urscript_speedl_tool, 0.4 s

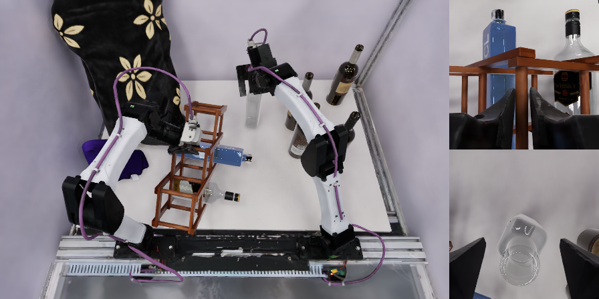R 90 754 680, -13 71 69, 98 0 18, 84. L -107 744 424, 80 59 -7, -21 17 -96, 12. Camera 968, -2 87 49, 100 3 0

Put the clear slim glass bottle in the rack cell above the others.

speedl(in_tool([0.003, 0.000, -0.001, -0.01, 0.01, 0.01]), a=5) # right
rq_move(123) # right
speedl(in_tool([0.000, 0.000, 0.000, 0.00, 0.00, 0.00]), a=5) # left
rq_move(255) # left
